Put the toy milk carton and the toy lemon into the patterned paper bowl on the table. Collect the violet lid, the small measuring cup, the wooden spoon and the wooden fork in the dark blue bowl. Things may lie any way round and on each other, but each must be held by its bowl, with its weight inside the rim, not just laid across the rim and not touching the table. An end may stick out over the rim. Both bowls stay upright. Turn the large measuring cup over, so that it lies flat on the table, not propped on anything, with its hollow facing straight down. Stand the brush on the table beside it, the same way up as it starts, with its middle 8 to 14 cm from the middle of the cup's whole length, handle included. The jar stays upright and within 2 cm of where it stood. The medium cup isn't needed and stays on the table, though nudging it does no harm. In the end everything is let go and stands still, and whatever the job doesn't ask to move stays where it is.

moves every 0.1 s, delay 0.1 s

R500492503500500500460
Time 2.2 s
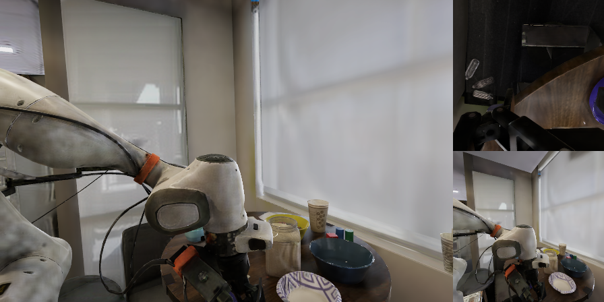C504 R503599362511599512439497579088e385492341

R499484505500500500460
R499479511500498501460
R498475516501497502460
R498474521502491502467
R497474524503485502477
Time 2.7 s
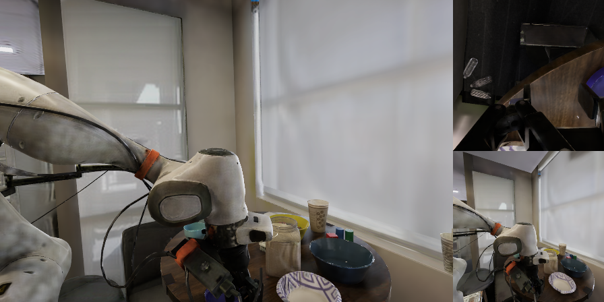C504 R503595364510599511437498577051e384492340

R497476526502481500486
R497478524501481498500
R497482518501485497500
R496486516501489497500
R496488513501493498500
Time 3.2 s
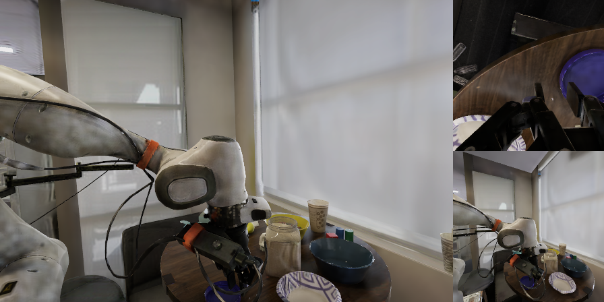C504 R503589373509599513423499563032e384493339

R496490513500494498500
R496491512500495499500
R496492509500496499500
R497495507
R498498505
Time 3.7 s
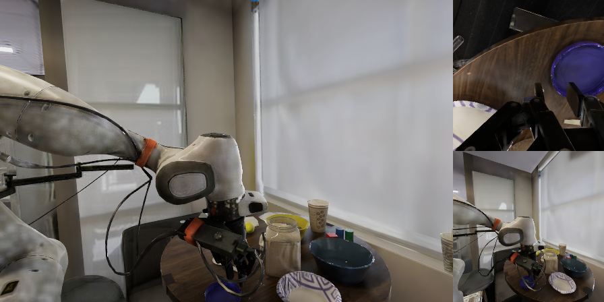C504 R502588377510599513420500560032e384493339

R498500506
R499501506
R499501505
R500501504
R500500503
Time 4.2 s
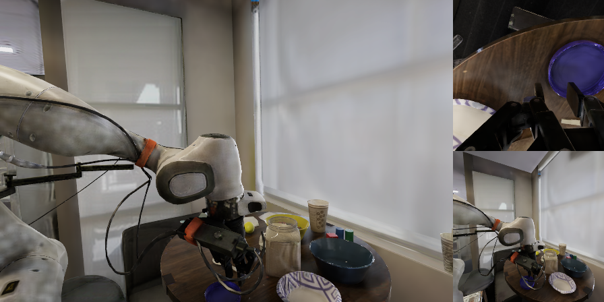C504 R502589378510599513419500559032e384493339

R501500503
R501499503
R501499503
R501499503
R501499502
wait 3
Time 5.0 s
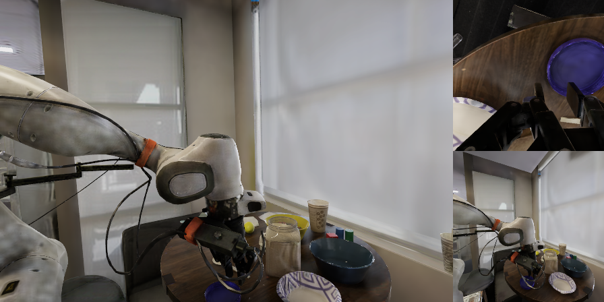C504 R502589379510599513419500559032e384493339

hold
R499513501
R499526503
R499535504
R500540504
R502533503
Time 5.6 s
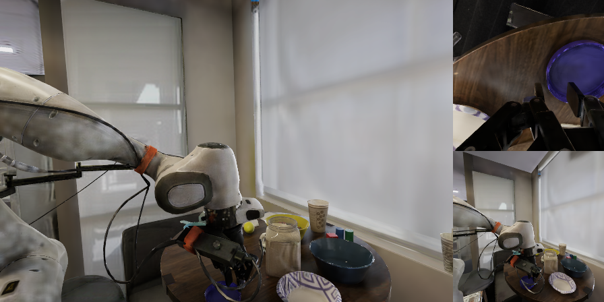C504 R502595380511598514419501559032e385492339

R503525502
R504517501
R504513501
R503508501
R503505500
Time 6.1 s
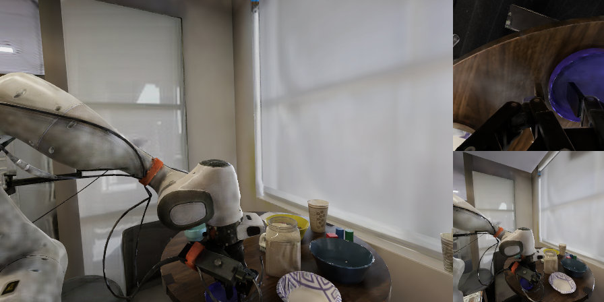C504 R502604381511599513419501559032e390491342

R502502500501500500468
R502501500501500500468
R502501500501500500472
R501501499501500501481
R501501499500500501491
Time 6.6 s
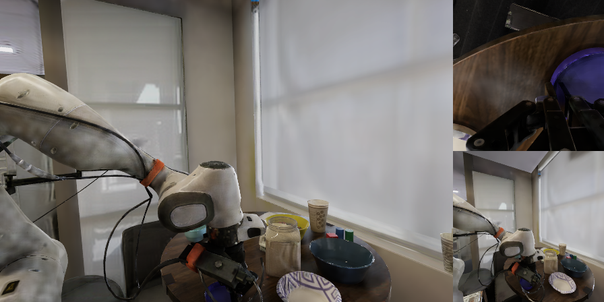C504 R502604381511598514420501559006e391491342

hold
hold
hold
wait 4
R502491499
R503480499
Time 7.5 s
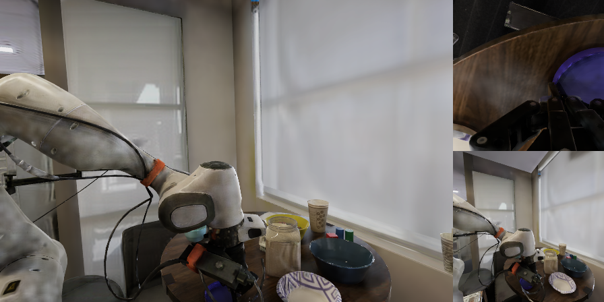C504 R503604381511598514420500560002e391491342

R511470498
R519461497
R526460496
R531462496
R523474497
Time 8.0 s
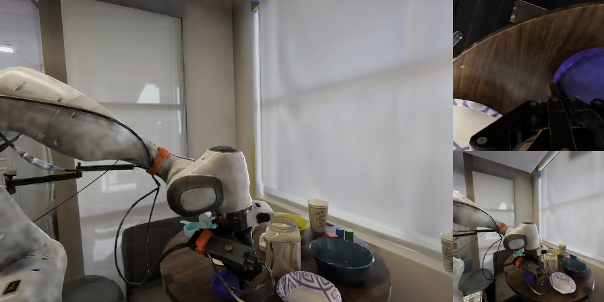C504 R509593380511598514420501559002e392491342

R514485499
R506493501
R501496502
R499496502
R498495501
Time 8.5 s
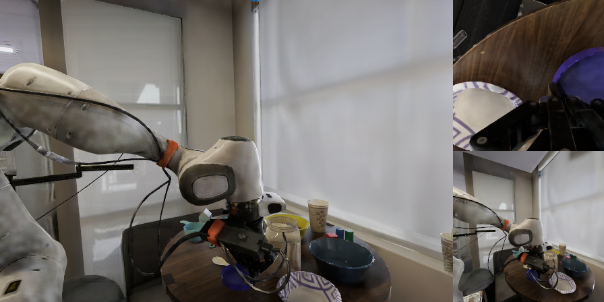C504 R513590380510599513420501559002e395490344

R498496501
R499497500
R498498500
R498499500
R498499500
R498499500
R498499500
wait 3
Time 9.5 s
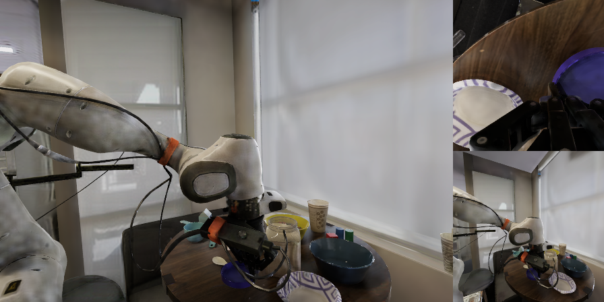C504 R513589380510599513420500559002e395490344

hold
hold
hold
hold
hold
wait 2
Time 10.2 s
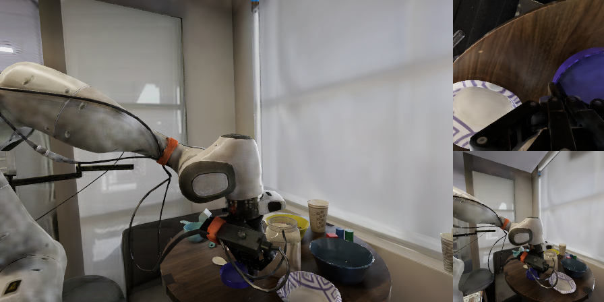C504 R513589380510599514420500559002e395490344

hold
R512492498
R522484497
R534477495
R542474493
R548476493
R551479493
R553482495
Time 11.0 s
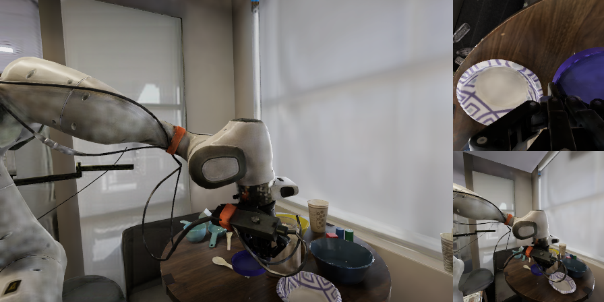C504 R523579378512598516420501560002e400490346

R555484496498499502498
R556486498498499502498
R557488499498499502498
R558489501498499504498
R558491503498499505498
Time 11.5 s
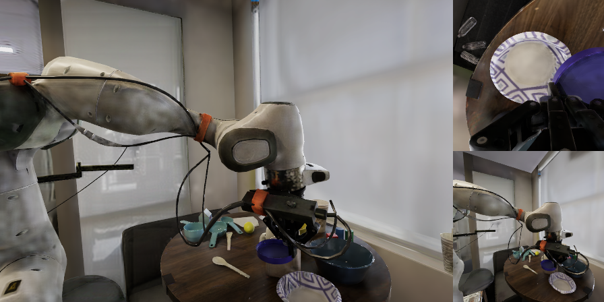C504 R538572377512598516420500560002e412491352

R560493505498499506498
R561496507498499508498
R561499510498499509498
R562502513498499509498
R562506517497499507498
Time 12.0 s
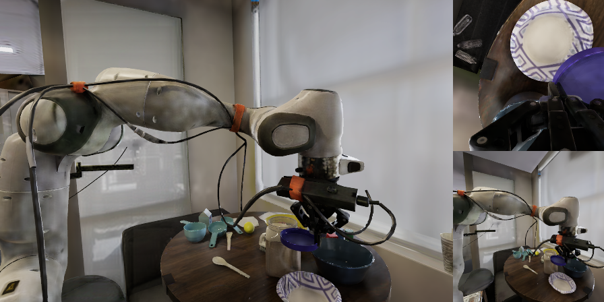C504 R555567380504598518420492559002e432497362

R561510520496499506498
R558514524496499504498
R555516527496499502498
R551520530495501500498
R548523531495502498498
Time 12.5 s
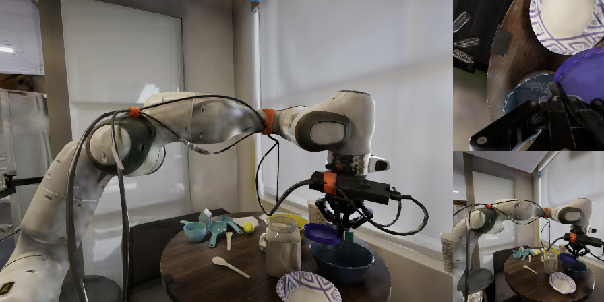C504 R572569388501599516419491557002e451510370

R543527533494503496498
R540530533494503494498
R537535531494504490498
R534538530493505488498
R527543525492505487498
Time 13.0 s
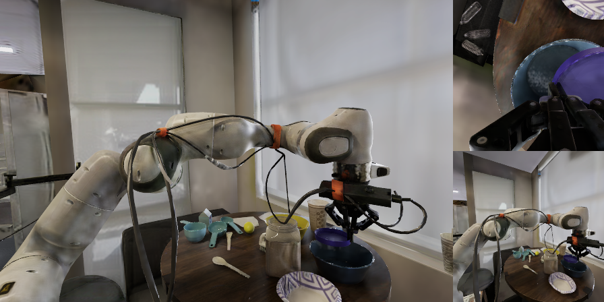C504 R584577400510599512419501558002e458518375

R519545519492504488498
R511538511493504491498
R506534504494504494498
R503529500495504496498
R503526498496504496498
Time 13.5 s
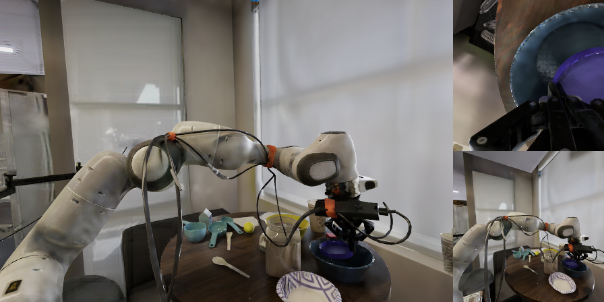C504 R589589406520598507420512559002e457519380

R502524498496503497498
R501520499497503497498
R501517499497503498498
R500516499497503499498
R500515499497503499498
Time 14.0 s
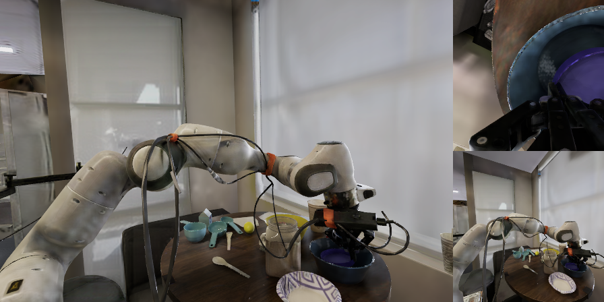C504 R589595406523597506421515559002e456519381

R501516500497503499498
R502517500497503498498
R502515500497503498498
R502513500497502499498
R502510500497502499498
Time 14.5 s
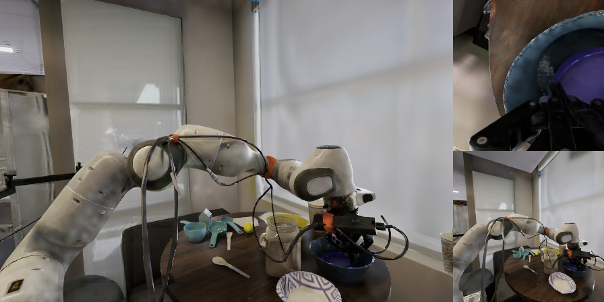C504 R589597406523597506421515559002e456519382

R503509500497502499498
R503509500497502499498
R503509500497502499498
R503508501498502499498
R503507501498502499517
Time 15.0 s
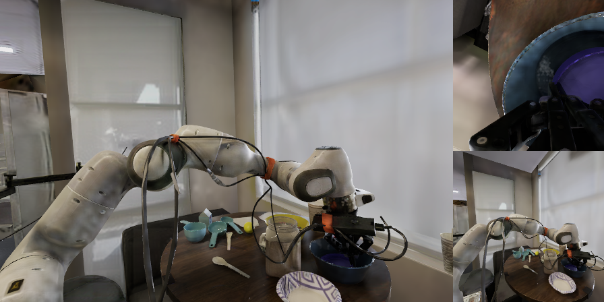C504 R589598406523597504422516560002e456519382

R502504500499501499517
R502502499500501499515
R501500499500500500505
R500499498
hold
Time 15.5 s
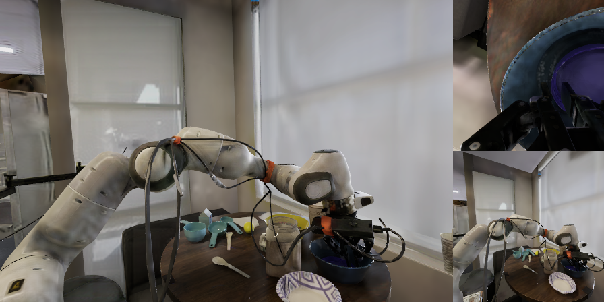C504 R590600406524597503422517561020e457520383

hold
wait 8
R496488500
R493476500
R487465501
R480457501
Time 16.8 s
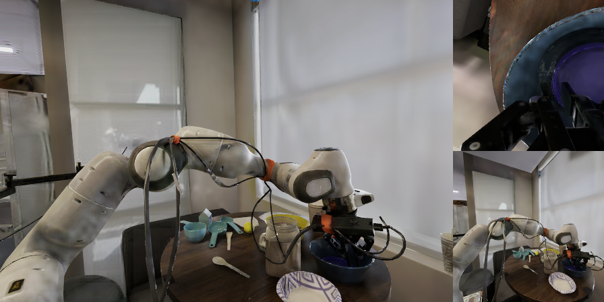C504 R589596406524597504422517560019e455518382

R473455502501502501500
R468456503501505502500
R463461503503509503500
R461464504504512504500
R458468504505516505521
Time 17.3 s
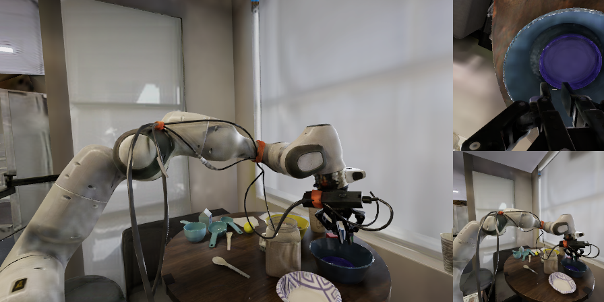C504 R583581408524597504424516564019e450512380

R457469504506519506521
R455471505506522507518
R455472505507524508509
R453474506506525508500
R453476506506526508500
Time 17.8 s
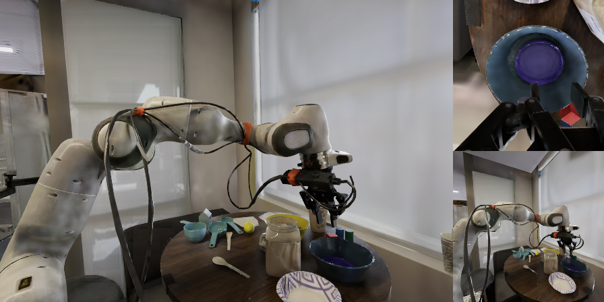C504 R569567410517598507444504583041e440504377

R451479507505526507500
R450481508505526507500
R447485508504526507500
R446488507504526507500
R444493507503526507500
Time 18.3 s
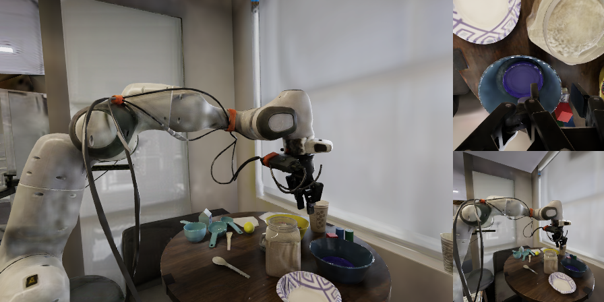C504 R555559414512599508470496595041e433499374

R443497506503526507500
R443502506502526507500
R442506506502526506500
R443511505501526506500
R443514506501526505500
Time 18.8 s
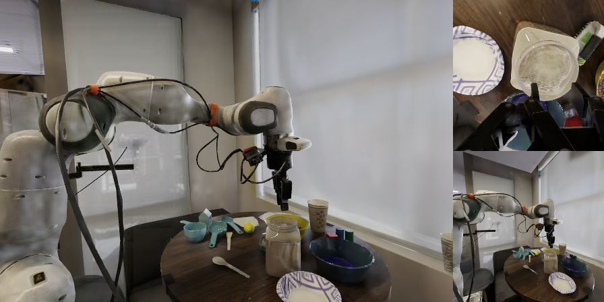C504 R539558416506600507503493600041e423494368

R444518505500526504500
R445521505500526504500
R449525505500526503500
R452528505499526501500
R455531504499525500500
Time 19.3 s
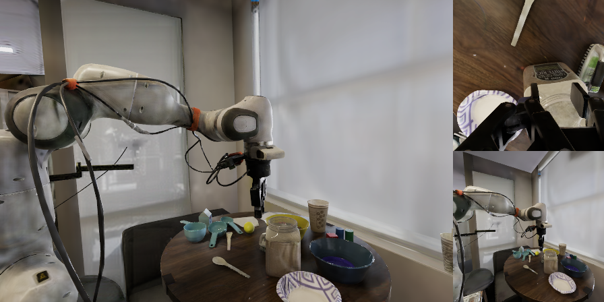C504 R521564418500600503536497593041e415491360

R457534504499524500500
R459536503499521499500
R463536501499518499500
R472526501500512498500
R477524500501509498500
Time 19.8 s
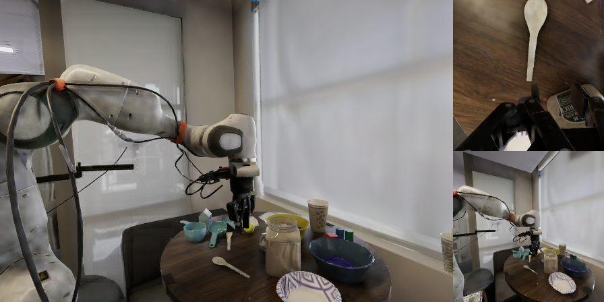C504 R507577418498600499560502580041e409490355

R481522500501506498500
R483522500501505498500
R485519500501504497500
R488517501501503497500
R491514501501502497500
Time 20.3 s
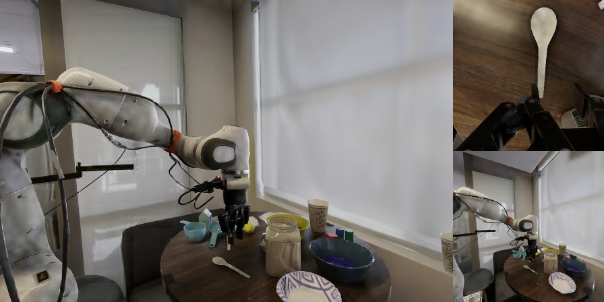C504 R503585418498600499565502576041e408490353

R493512501501502497500
R494511501501502498500
R495511501
R495511501
R496511501
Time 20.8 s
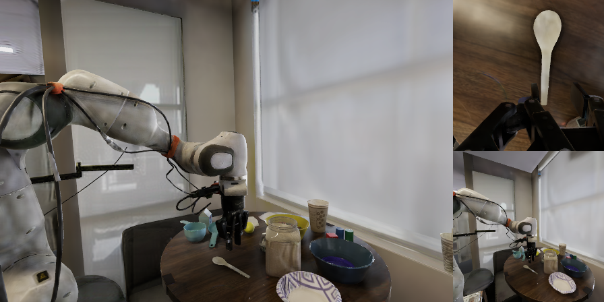C504 R502588418498600499565502576041e407490353

R497508501
R497506501
R498504501
R498503502
R498503502
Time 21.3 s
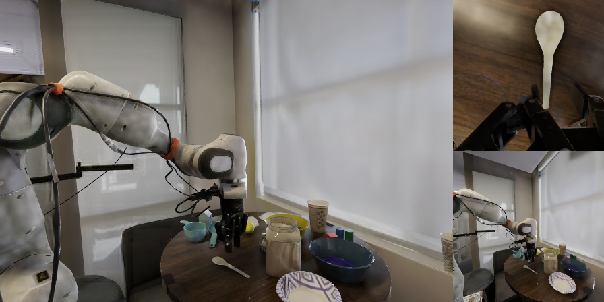C504 R501590418498600499565502576041e407490353

R498503502
R498502501
R498501500
R498499499
R498498499
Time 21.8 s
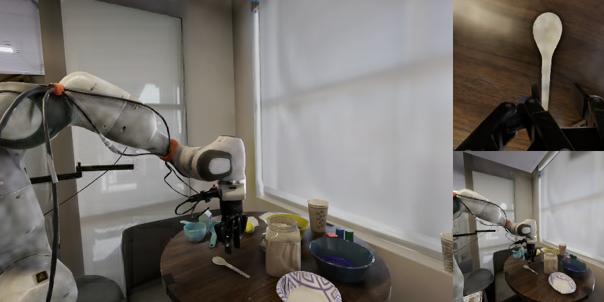C504 R501591418499600499566501575041e407490353

R499498499
hold
hold
hold
hold
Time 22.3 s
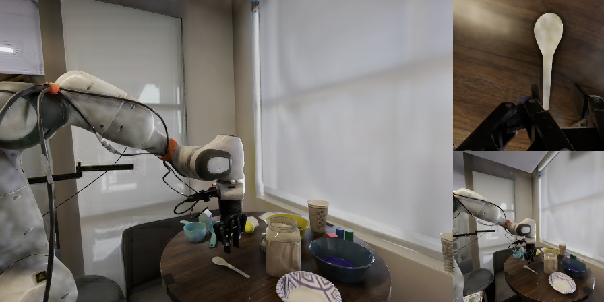C504 R500590418500600500566500575041e406490352

hold
R500514500500499500500
R499526499
R499537499500498500500
R500543499
R502536499
R504528500
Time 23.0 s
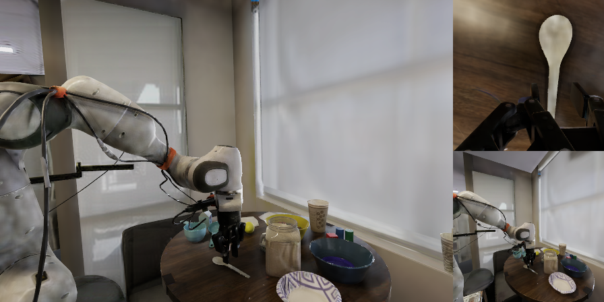C504 R499601418500600500566500575041e407490353

R505519500
R505513500
R505511500
R504510501
R504508501
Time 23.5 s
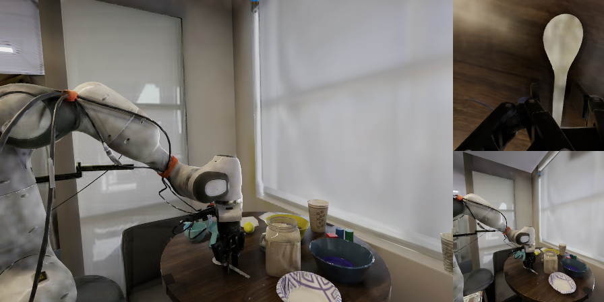C504 R499606417501600499566500575041e409490356

R504507501
R504505501500498501460
R504505501500498501460
R504504501500498501463
R504505501500498501473
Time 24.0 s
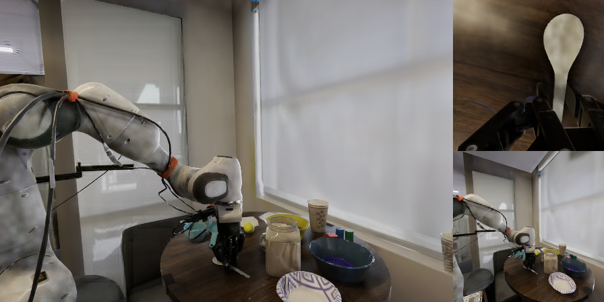C504 R499606417501600499566500575018e409490356

R504503500500498501483
R504503500500498501488
R504503500500498501488
R504503500500498501488
R504503500
R504503500
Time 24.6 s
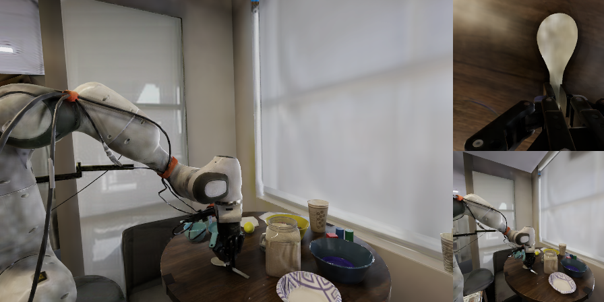C504 R499606417501600499566500575012e409490356

R504503500
R503503500
R503493500
R503482500
R506471495501499501490
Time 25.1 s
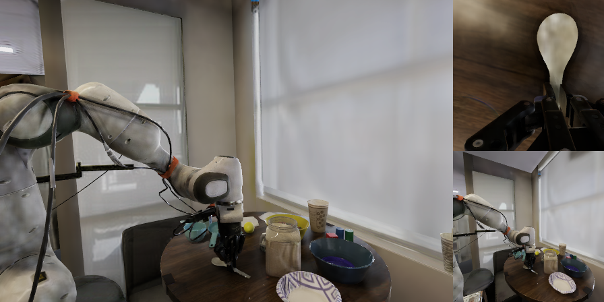C504 R500606417501600499564500577012e409490356

R507462489
R509458482501496502490
R510456476502494502490
R505466481502495502490
R499477488501497502490
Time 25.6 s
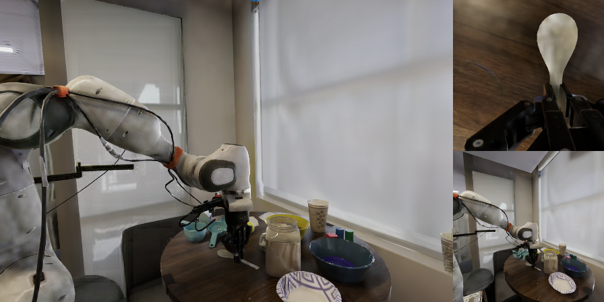C504 R506596413501600500561499579012e408490354

R493486496
R491491500
R491492501
R491492501
R492492502
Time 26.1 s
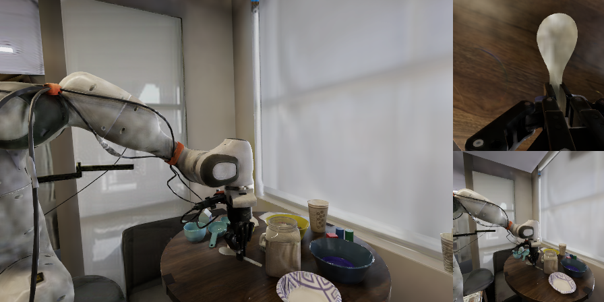C504 R507593410500600500560500580011e407490352

R494493502
R496495501
R498498500
hold
hold
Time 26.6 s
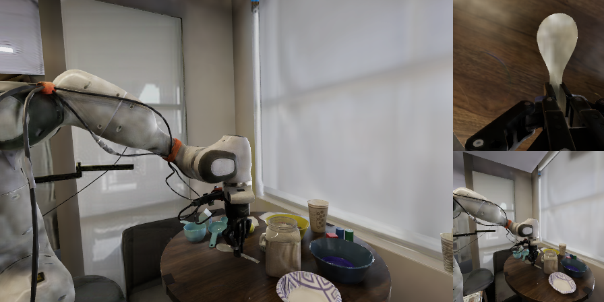C504 R505590411500600501559500581011e406490351

R500502500
R500502500
R500502500
R500502500
R500502500
R500502500
R500502500
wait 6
R508492493
R515484485
R522476478501497499490
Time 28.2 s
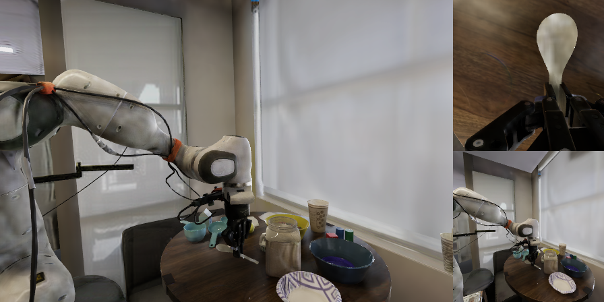C504 R505591410499600501560500580011e406490351

R527470473501493499490
R530468470501488499490
R531468470501485500490
R533470473502481500490
R535473476502478499490
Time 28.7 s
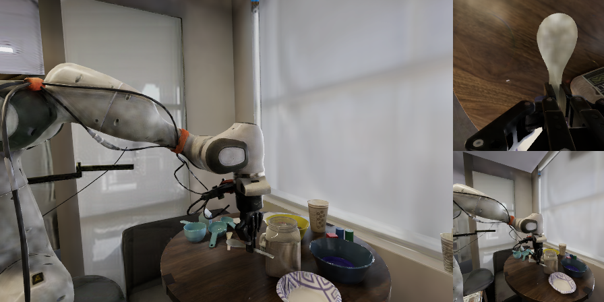C504 R515581401501600503554496584011e407490350

R539477479502476499490
R542479481502475498490
R545482485502475497490
R548484487501474497490
R550486492501474496490
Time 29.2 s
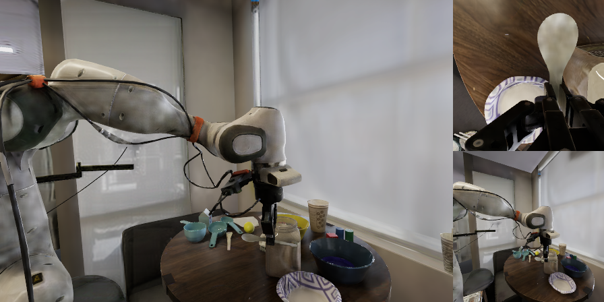C504 R529573394504599510526489596011e413491353

R552488495501474496490
R553491499500474495490
R554494501500475494490
R554496504500475493490
R554498507500475492490
